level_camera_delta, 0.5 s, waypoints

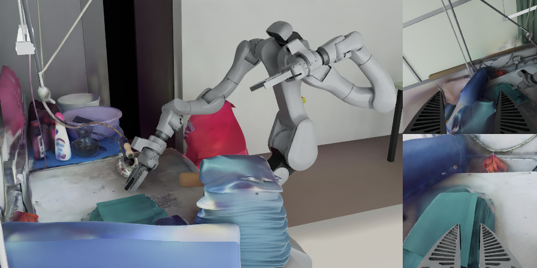R -296 846 1661, -50 75 -43, -53 12 84, 41. L 200 378 1505, -87 34 -35, -25 32 92, 119. Camera 956, 0 34 94, 100 0 0

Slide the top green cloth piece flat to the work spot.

R491535496500501500490
